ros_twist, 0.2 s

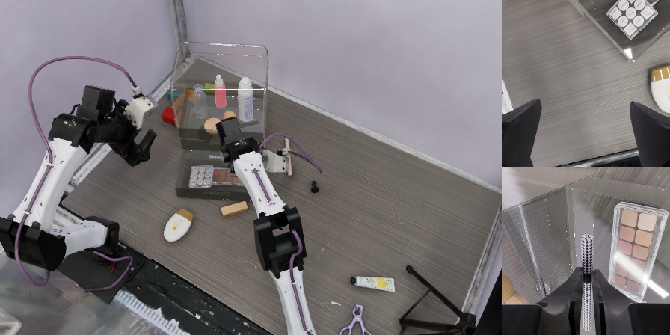R 403 120 100, 57 4 -82, -75 -38 -54, 9. L 227 325 234, 65 -14 -74, -30 -95 -9, 80. Camera -231 -288 1215, 47 28 -84, 51 -86 0

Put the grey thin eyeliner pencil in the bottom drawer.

right_twist: {linear: {x: 0.036, y: 0.019, z: -0.086}, angular: {x: -0.01, y: -0.01, z: 0.01}}
right_gripper: {position: 0.000}
left_twist: {linear: {x: -0.046, y: 0.065, z: 0.057}, angular: {x: -0.15, y: -0.36, z: 0.46}}
left_gripper: {position: 0.080}
